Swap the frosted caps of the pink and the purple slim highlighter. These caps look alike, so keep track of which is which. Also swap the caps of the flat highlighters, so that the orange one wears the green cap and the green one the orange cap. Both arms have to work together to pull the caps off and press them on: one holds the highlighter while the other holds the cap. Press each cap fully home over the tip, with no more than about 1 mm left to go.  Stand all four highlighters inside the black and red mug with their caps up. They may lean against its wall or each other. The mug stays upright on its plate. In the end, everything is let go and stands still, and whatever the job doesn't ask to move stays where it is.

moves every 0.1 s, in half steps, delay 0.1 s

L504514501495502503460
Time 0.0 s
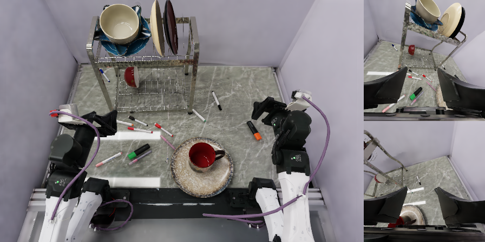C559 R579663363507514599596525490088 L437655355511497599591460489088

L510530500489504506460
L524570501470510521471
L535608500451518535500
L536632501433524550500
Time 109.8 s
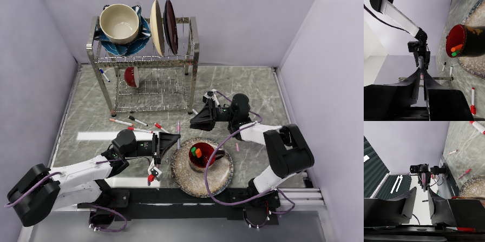C559 R511681355400501501501600498035 L503683339600499504501600496010

L500496498
hold
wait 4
R484498497
R467494494
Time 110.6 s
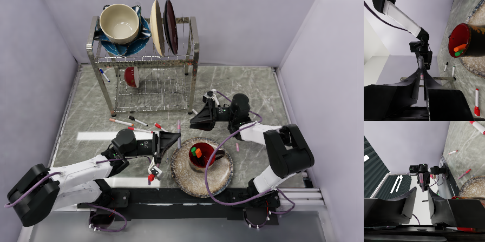C559 R511681355400501500501600498035 L503683339600498504502600497010

R446494494
R435496500
R449502509496506497500
R467508514496508497500
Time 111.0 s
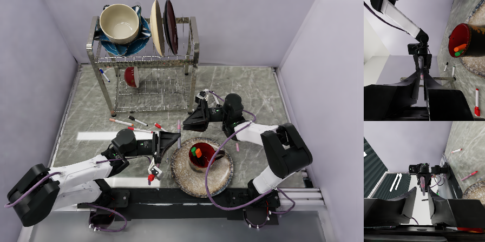C559 R502680352400500496500600499035 L503683339600498504502600497010

R487508516496510497500
R497508514498508498500
R498506510498506498500
R499506506
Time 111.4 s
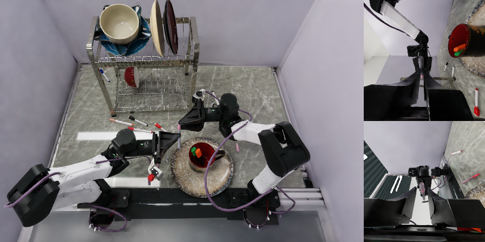C559 R500680353400501498501600498035 L503683339600498504502600497010

R499504506
R499504506
R499502504502502500465
R500500502502500500465
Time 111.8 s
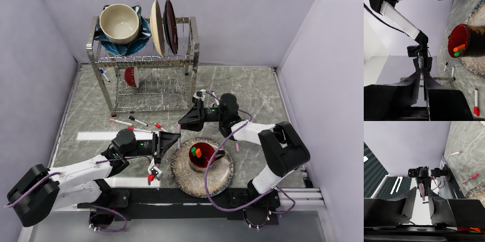C559 R500681354400502500502600497023 L503683338600499504502600497010

R500500500502500500477
R500500500502500500490
R500500500500500500490
R500500500500500500490
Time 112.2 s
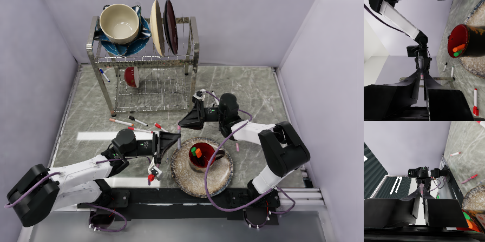C559 R500681354400502500502600498010 L503683338600499504501600496010

R501500515500506500490 L503498486500506498490
R503498529500512500490 L505500472500512498490
R504498542500520500490 L505500460500520498490
R506498554500526500490 L508500449500526498490
R505500560500530500490 L510502437500530500490
R505500568500532500490 L511502429500534500490
R506500574500536500490 L513504423500538500490
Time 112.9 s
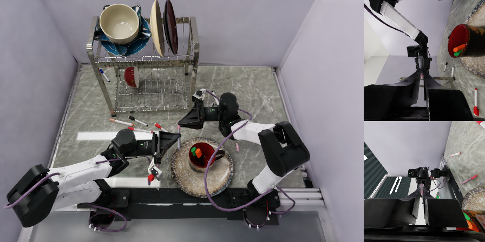C559 R500680355400502501502600499010 L503683338600499504501600496010

R507500571500534500490 L514504427500536498490
R503502547498524500490 L508508445500528500490
R506500534500518500490 L502512466498518500490
R507500530500514500490 L502514470498514502490
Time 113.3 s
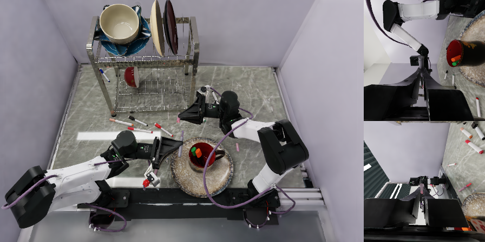C559 R500681363401502515502600499010 L505681329599498488502600497010

R507498530500514500490 L502514470498514502490
R507500526500512500490 L503516472498512502490
R508498522500510500490 L500516478498508502490
R509500516500506500490 L501516484498506502490
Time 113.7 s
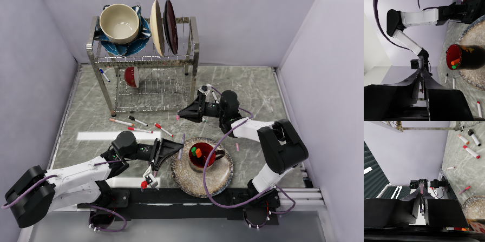C559 R500681366402502520502600499010 L505681326599497483502600497010

R510500514 L498516487
R508500512 L498516489
R508498510 L498518491
R509498508 L498518491
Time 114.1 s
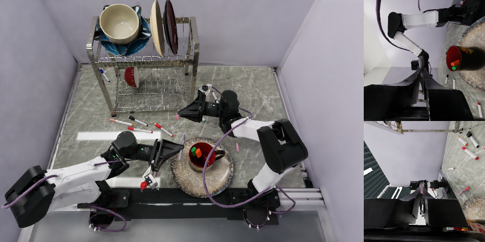C559 R500681366402502520502600498010 L505681326598497482502600497010

R507498507 L500516492
R505498505 L499514494
L500508498
L500504500
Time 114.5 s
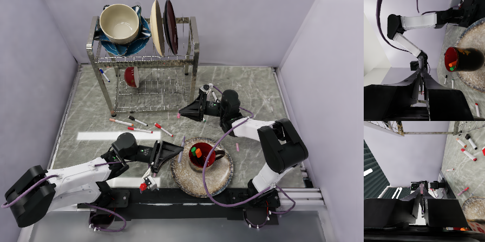C559 R501681367402502522502600498010 L505683324598498481502600497010

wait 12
L485504505498498502490
L468504510497496504490
L434524528478482520490
L407540541461468535490
